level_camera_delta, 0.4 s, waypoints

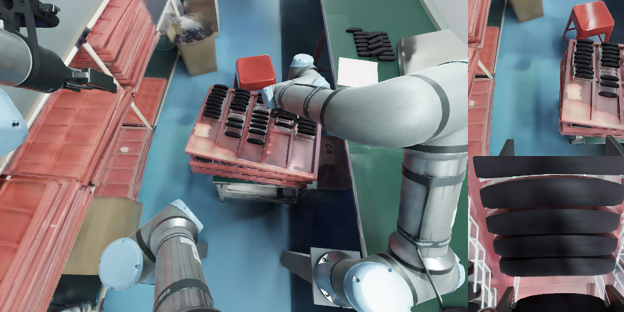R 201 826 518, -8 95 -29, 96 0 -28, 86. L -336 339 329, 4 88 48, 100 1 -9, 87. Camera 1010, -5 91 40, 100 5 0

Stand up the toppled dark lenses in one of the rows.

R499501495472500509502
